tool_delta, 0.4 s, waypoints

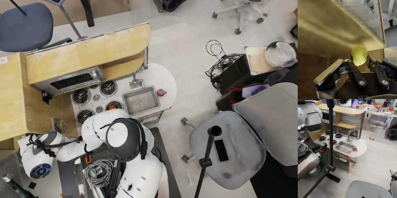R -643 840 41, -70 61 38, -43 6 -90, 35. Camera 1070, 0 96 29, 100 0 0

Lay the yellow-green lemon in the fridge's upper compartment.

R507500514504501501485
